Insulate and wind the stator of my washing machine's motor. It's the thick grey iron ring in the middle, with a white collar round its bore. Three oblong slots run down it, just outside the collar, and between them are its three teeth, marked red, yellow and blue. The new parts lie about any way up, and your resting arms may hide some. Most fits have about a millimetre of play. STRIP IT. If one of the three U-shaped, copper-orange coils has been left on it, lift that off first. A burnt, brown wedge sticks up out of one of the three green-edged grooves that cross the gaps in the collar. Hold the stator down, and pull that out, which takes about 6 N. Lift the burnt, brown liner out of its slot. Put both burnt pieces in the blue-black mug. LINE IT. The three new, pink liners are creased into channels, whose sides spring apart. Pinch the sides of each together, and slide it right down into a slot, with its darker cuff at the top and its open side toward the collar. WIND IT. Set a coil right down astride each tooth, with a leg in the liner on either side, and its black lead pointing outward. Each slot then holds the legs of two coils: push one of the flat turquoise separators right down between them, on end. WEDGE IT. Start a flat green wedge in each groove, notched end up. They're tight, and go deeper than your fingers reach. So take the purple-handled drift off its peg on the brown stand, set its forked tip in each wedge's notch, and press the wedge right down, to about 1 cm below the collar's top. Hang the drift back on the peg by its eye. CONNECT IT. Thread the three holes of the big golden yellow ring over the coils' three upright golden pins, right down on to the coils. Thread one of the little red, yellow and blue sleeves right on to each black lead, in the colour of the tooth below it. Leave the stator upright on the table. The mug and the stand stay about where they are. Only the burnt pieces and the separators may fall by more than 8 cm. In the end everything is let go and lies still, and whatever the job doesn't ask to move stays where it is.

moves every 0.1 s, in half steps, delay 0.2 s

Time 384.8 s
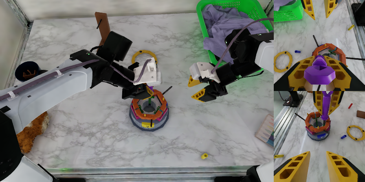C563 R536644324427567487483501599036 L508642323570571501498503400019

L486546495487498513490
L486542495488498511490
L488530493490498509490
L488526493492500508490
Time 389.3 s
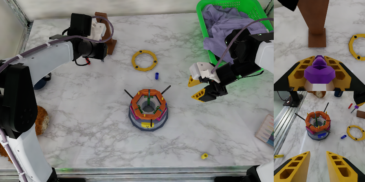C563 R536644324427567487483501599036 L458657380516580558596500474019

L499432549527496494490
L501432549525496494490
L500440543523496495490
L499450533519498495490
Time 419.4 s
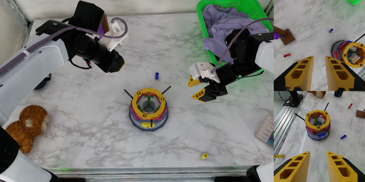C563 R536644324427567487484501599036 L475634350534588533577494436027

L374550558464418513500
L376554560468416512500
L381560563472414511500
L399594552470414511508
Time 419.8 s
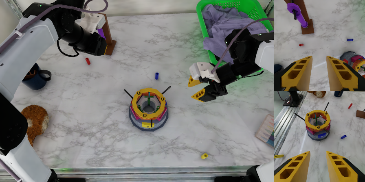C563 R536644324427567487484501599036 L460634363521591536594492467031

L413626541470414513508
L439644520472434511506
L457644508476452510500
L469620499481470508500
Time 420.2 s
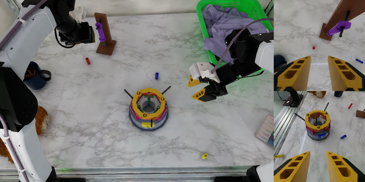C563 R536644324427567487484501599036 L446644375502594534599494511039

L473608492483482508500
L477590489485488508500
L479578489485492508500
L479568490485492508500
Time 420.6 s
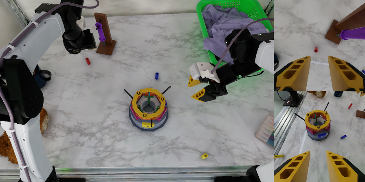C563 R536644324427567487484501599036 L444652376498595531598495521040

L481564488485494508500
L480564486485494506500
L480564486485494506500
L482558486485496506500
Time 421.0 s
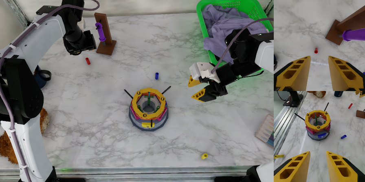C563 R536644324427567487484501599036 L444653376497595532598495522040

L487538489489496505500
L495514495
L499498496
L501494496
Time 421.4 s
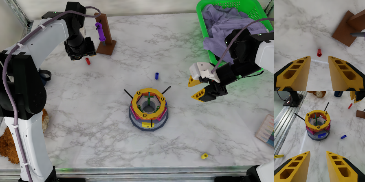C563 R536644324427567487484501599036 L441661375494597525597499524040

L501494498
L501496498
L501496498
L501496498
L501496498
L501496498
L501496498
L501496498
L505504503502502500500
L506512507
L506522507
L505534505
L505542503
L505544503
L506534507
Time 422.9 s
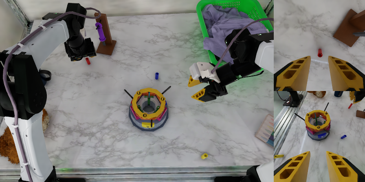C563 R536644324427567487484501599036 L441663374494597524597500524040

L507522511
L506514515
L505514513
L507514511
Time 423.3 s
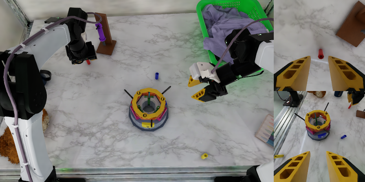C563 R536644324427567487484501599036 L441666374494597524597500524040

L506514509
L504516507
L503514503
L502510501
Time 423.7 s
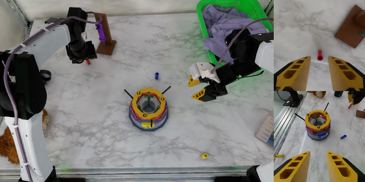C563 R536644324427567487484501599036 L441666375494596526597499524040

L502504500
hold
L500498500498500500460
L500500498498500500460
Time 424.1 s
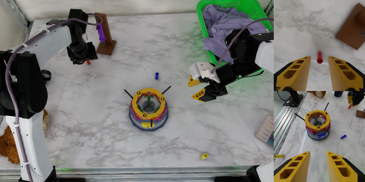C563 R536644324427567487484501599036 L441668375494596526597499524040

L500498498498500500482
L500498498498500500488
L500498500498500500488
L500498500498500500488
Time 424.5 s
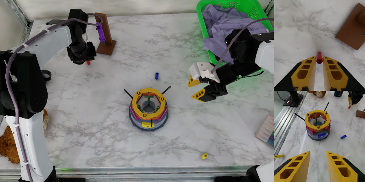C563 R536644324427567487484501599036 L441668375494596526597499524013

hold
hold
hold
hold
hold
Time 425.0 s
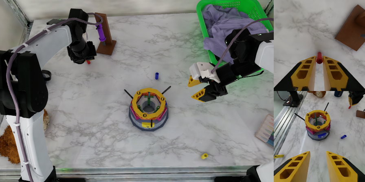C563 R536644324427567487484501599036 L442668376494596526597499524013

hold
hold
hold
hold
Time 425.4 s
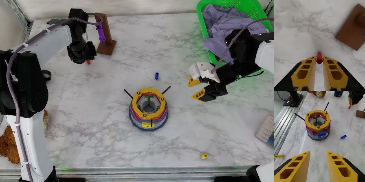C563 R536644324427567487484501599036 L441668375494596526597499524013

hold
L499484496498500500490
L500472490
L499450486494500501490
L497434480492500502490
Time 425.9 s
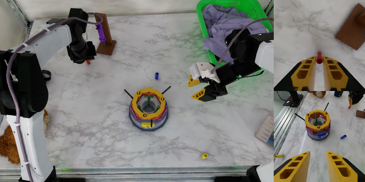C563 R536644324427567487484501599036 L441666375494597525597500524013

L506414480495502497490
L511412475494506493490
L545414438486520475490
L582408411481534453490
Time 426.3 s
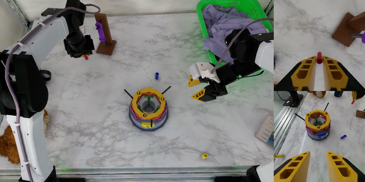C563 R536644324427567487484501599036 L441657375494597523597501524013

L601400388480540441490
L608386382485542436490
L610382382488542433490
L609392378488544433490
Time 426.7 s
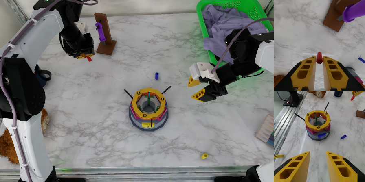C563 R536644324427567487484501599036 L451647365515598514598483513013

L609408378488544431490
L609416376488544431490
L604448381491544434490
L599474387493542436490
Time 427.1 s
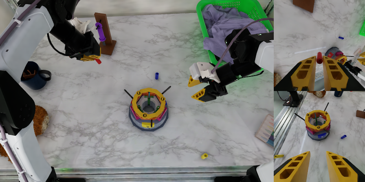C563 R536644324427567487484501599036 L464635350544590503590456498013

L585498404496536448490
L574506429504528456490
L562496457510518465490
L550488468512512473490
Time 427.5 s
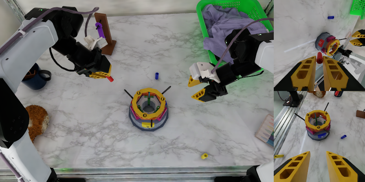C563 R536644324427567487484501599036 L474640334559579485579439492013

L539472483513508476490
L528466489512504481490
L523464493510504481490
L521466491510502483490
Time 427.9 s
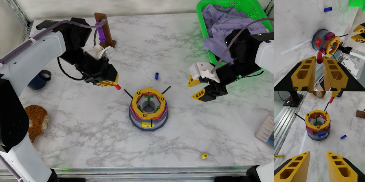C563 R536644324427567487484501599036 L478642331562576483576436488013

L520466489509502484490
L518466490509502484490
L516468490507502484490
L513480493504502489490
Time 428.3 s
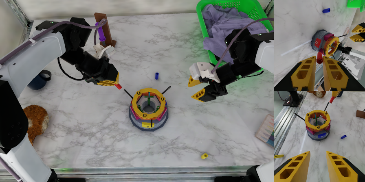C563 R536644324427567487484501599036 L479641331564576485574435487013

L507494496501502494490
L504502499
hold
L498506500
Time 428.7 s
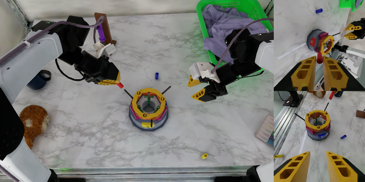C563 R536644324427567487484501599036 L481637330568572486570431485013

L498506500
L498506500
L498504500
L498504500
L498504500
L498504500
L498504500
L498504500
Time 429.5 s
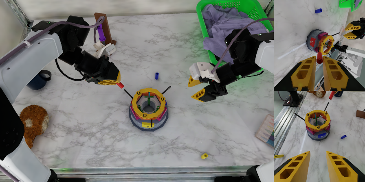C563 R536644324427567487484501599036 L481637330568572486570430484013

L498504500
L498504500
L498504500
L498504500
L500508500
L500512498497500503490
L501516498495500503490
L501518498495500503490
L501516498495500503490
L501514498
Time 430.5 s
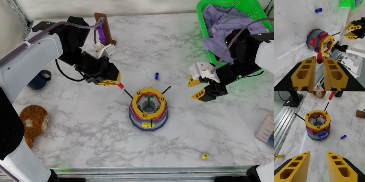C563 R536644324427567487484501599036 L481638330568572485570430485013

L501510498
L501510498
L501510498
L501510498
L501510498
L500508500
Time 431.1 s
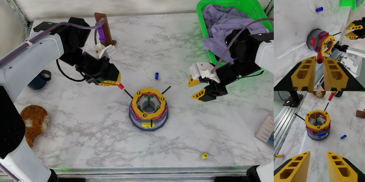C563 R536644324427567487484501599036 L481639329568572484570430485013

L498504500
hold
hold
hold
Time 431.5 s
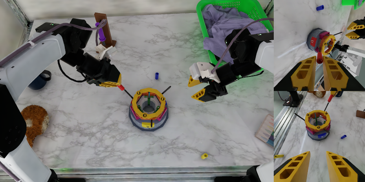C563 R536644324427567487484501599036 L481640329567572483571431486013

hold
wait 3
L502498501
hold
hold
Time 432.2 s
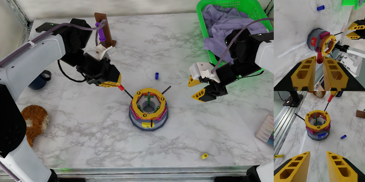C563 R536644324427567487484501599036 L481640329567572483571431486013

L504498501501502498490
L504498501
L504498501
L504498501
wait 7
L506500499
L510502498500504500490
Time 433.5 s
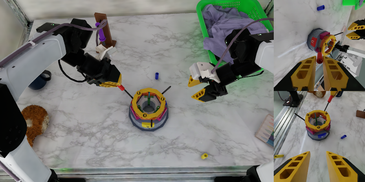C563 R536644324427567487484501599036 L481640329567572483571431486013

L513506495
L513508495
L508504498
hold
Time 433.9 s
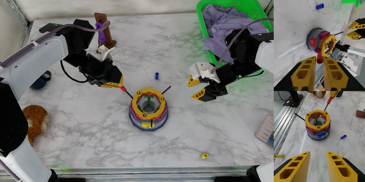C563 R536644324427567487484501599036 L483641328567572482571431484013

hold
hold
hold
L504510501502498500490
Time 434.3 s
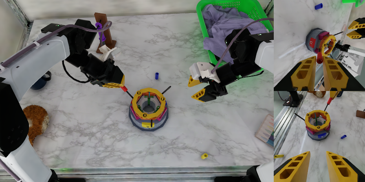C563 R536644324427567487484501599036 L483641329567572482570431483013

L511516504506496499490
L521526495506496499490
L530530489508494498490
L527524485508496500490
L520514487508496500490
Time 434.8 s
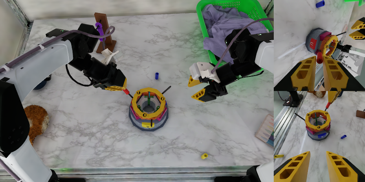C563 R536644324427567487484501599036 L486647326567572481570430484013

L507502496509496502490
L503502497507498504490
L503504497505498505490
L503504497505500505490
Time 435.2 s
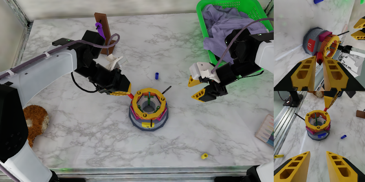C563 R536644324427567487484501599036 L488648325568571483569430484013

L503504497505500505515
L503504497505500505515
L501504498505500505512
L493496504
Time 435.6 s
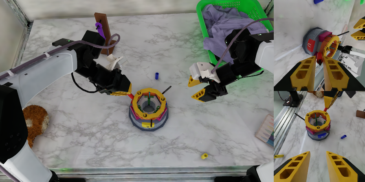C563 R536644324427567487484501599036 L490649324568572483570430483026

L490490509
L491488506
L495488503
L495490503
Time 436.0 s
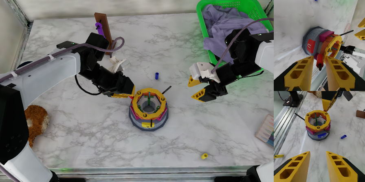C563 R536644324427567487484501599036 L490650324566573484571432482026

L494494501
L496496501
hold
hold
